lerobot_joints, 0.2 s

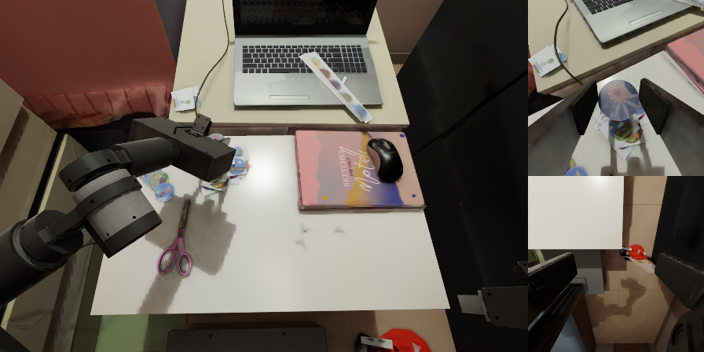R joints 157 -59 57 113 86 -137 -109, 295 -413 142, 0 1 -100, -1 -100 -1, 86. L joints -139 -103 146 -68 -11 69 -33, 623 50 107, 60 -31 -74, -47 -89 0, 44. Camera 313 -39 599, 41 -3 -91, -2 -100 2
{"right_j1.pos": 156.8, "right_j2.pos": -59.4, "right_j3.pos": 56.6, "right_j4.pos": 113.2, "right_j5.pos": 85.6, "right_j6.pos": -136.8, "right_j7.pos": -109.1, "right_grip.pos": 100, "left_j1.pos": -139.1, "left_j2.pos": -103.2, "left_j3.pos": 146.2, "left_j4.pos": -67.6, "left_j5.pos": -11.5, "left_j6.pos": 69.2, "left_j7.pos": -33.4, "left_grip.pos": 52}

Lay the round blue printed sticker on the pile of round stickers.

{"right_j1.pos": 156.8, "right_j2.pos": -59.4, "right_j3.pos": 56.6, "right_j4.pos": 113.2, "right_j5.pos": 85.6, "right_j6.pos": -136.8, "right_j7.pos": -109.1, "right_grip.pos": 100, "left_j1.pos": -138.1, "left_j2.pos": -102.8, "left_j3.pos": 146.0, "left_j4.pos": -68.2, "left_j5.pos": -10.5, "left_j6.pos": 69.9, "left_j7.pos": -34.4, "left_grip.pos": 45}
